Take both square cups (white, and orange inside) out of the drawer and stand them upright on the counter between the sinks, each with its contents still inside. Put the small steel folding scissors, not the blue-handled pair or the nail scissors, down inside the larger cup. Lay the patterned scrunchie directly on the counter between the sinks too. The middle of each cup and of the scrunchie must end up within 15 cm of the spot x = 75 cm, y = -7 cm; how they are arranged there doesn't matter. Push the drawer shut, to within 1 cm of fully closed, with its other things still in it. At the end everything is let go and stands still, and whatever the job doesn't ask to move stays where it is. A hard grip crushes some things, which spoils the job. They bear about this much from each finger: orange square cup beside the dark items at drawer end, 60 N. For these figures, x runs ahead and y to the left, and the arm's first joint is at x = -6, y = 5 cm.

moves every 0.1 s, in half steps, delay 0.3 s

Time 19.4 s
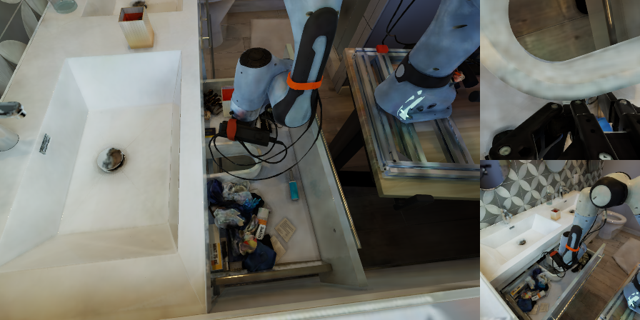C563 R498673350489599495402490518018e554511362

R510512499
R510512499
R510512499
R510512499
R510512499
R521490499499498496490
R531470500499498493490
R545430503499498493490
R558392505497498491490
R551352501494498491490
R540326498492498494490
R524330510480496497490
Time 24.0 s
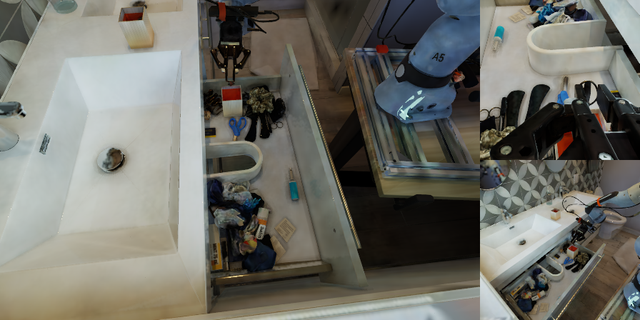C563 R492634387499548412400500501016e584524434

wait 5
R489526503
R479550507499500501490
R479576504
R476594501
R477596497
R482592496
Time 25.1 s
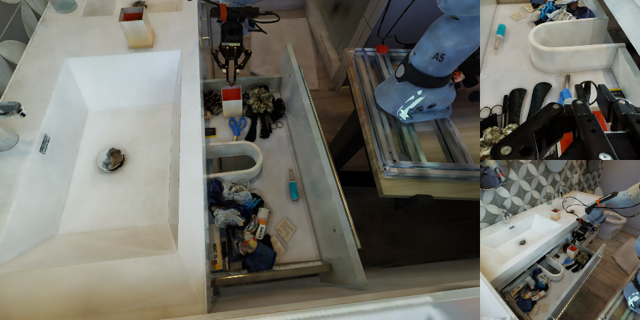C563 R493637388499549413400500501016e583525434

R487576496500502500490
R493564496
R492546497
R490532498
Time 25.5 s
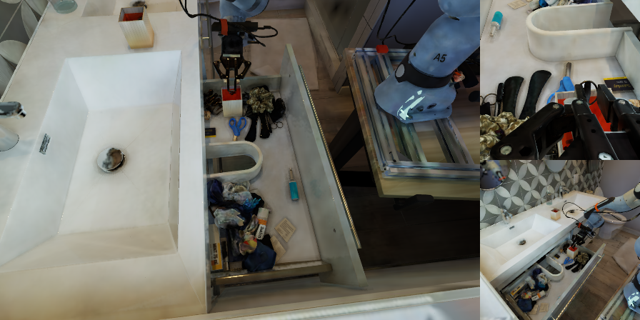C563 R493648387499548412400500501016e580531435

R487524498
R484520498
R484520498
R484520498
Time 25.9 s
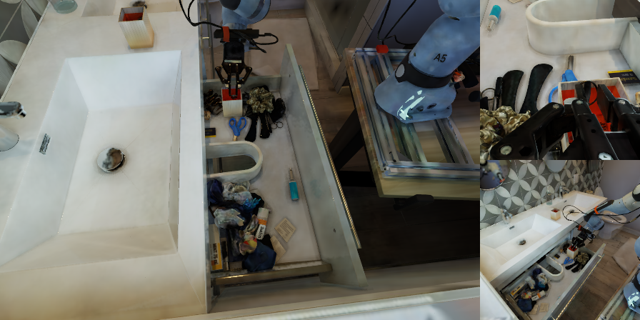C563 R494651387499547412400501502016e579534435

R486518497
R492514497
R494510500
R497504500
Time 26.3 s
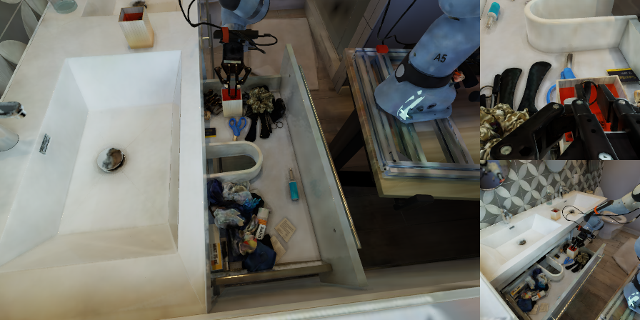C563 R493652387499548412400500501016e579535435

hold
R501496501
R501494501
R501494501
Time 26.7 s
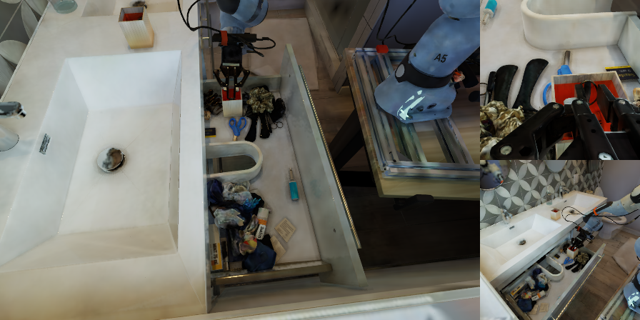C563 R492654386499548412400500501016e578537435

R501494501
R503494500
R503496500
R503496500
R503496500
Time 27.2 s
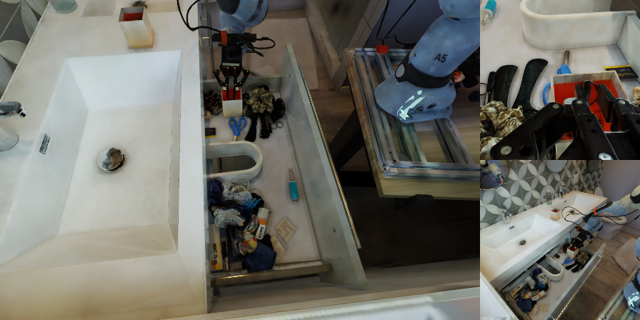C563 R491654387498548413400500502016e578537435

R503496500
R503496500
R503496500
R504496499
R503496497
R503496497
R504496496500500500515
R504496496500500500515
R504496499500500500515
R503498500500500500507
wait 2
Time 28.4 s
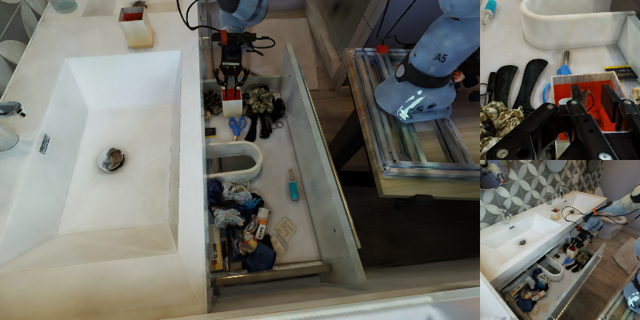C563 R492653387499548413400500501031e578536435

R508478503503502500500
R518456504
R530452513513500496500
R539454520521498496500
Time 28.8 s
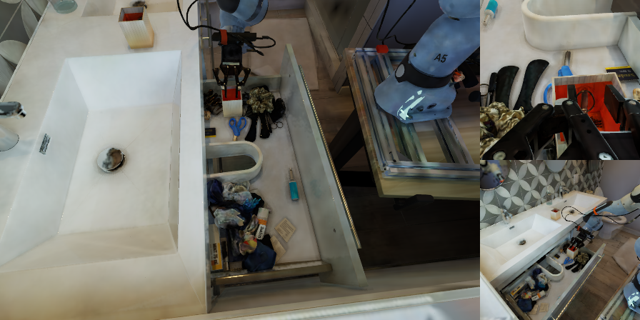C563 R492653387499549413400500501031e579535435

R544460527540494495505
R545466529555488496505
R542466529575484499506
R536462526589480502500
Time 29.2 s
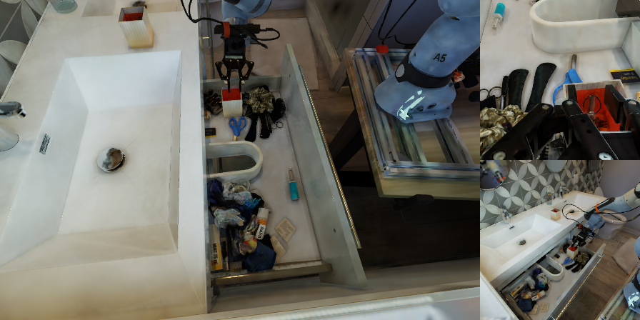C563 R496646389501554416400502500033e581525432

R529462519602468510507
R525460514610458515505
R510466507594438522510
R494472500573422526507
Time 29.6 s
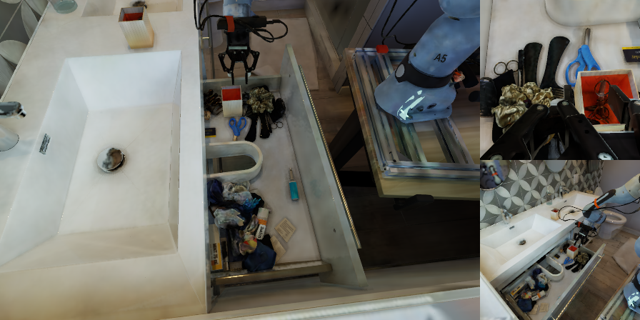C563 R501642393508585447401503490042e581505417

R482484498548410526513
R475498503531406523507
R474508505521400521512
R474512505515398521507
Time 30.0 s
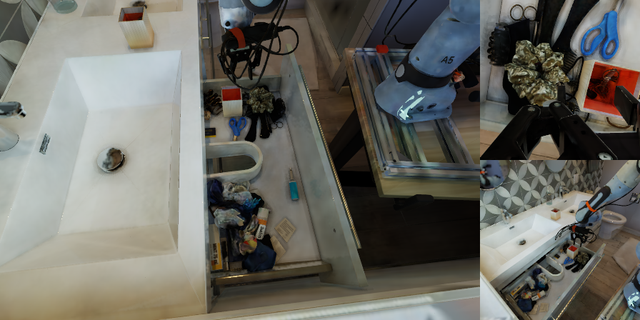C563 R501638391510598486411502454056e579492401

R475512500512396524515
R475512494511396526510
R470512490507396527515
R470512487505396528508
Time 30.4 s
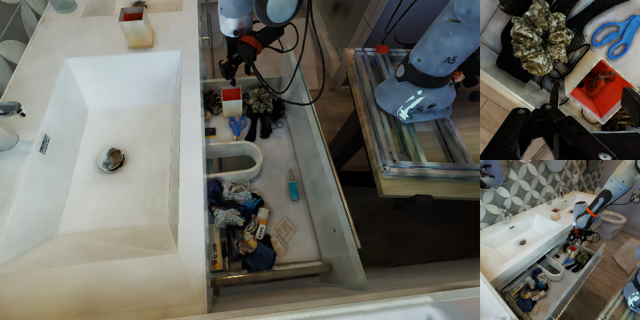C563 R500639392505600497438501422066e579491397

R470510493504404524512
R472510497504414521500
R476510501501440516500
R477510500500462511500
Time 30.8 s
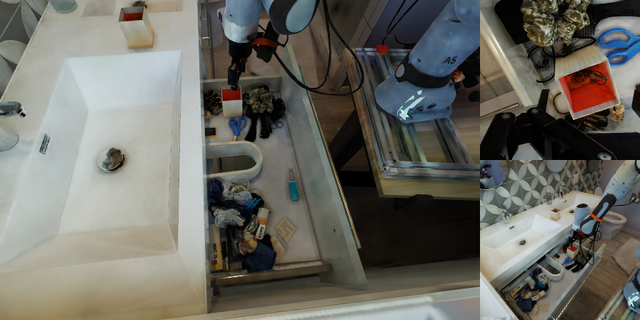C563 R497640391493600501482500402081e579491398

R480508497499478507500
R480508494497486506500
R480506494497490506500
R480506494497490506500
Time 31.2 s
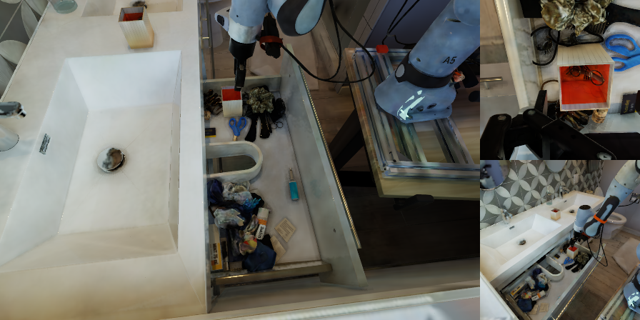C563 R497641392489599501504501400085e579491399

R483506497499494504500
R486506500
R489504503
R490502501
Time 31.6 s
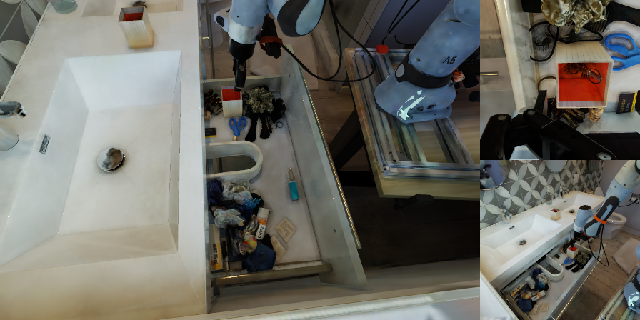C563 R496641390487599499508500400085e579492400

R493502501
hold
hold
hold
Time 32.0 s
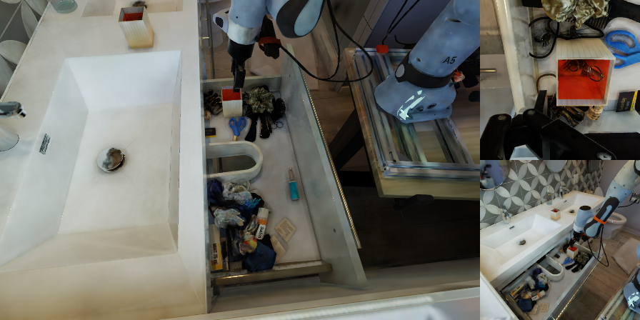C563 R495642391486599499508500400085e578493400

hold
hold
hold
hold
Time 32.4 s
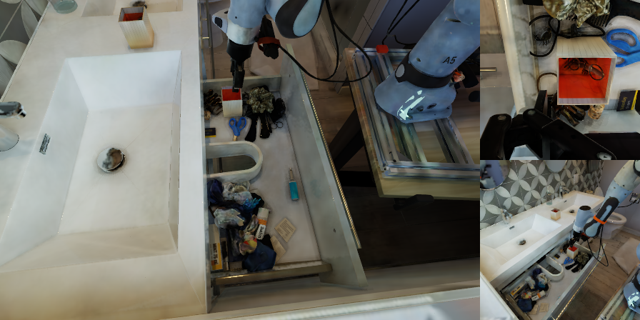C563 R494642391486599499509500400085e578493400

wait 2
R482518501501500501500
R462540504501500504500
R459562501
R466580494
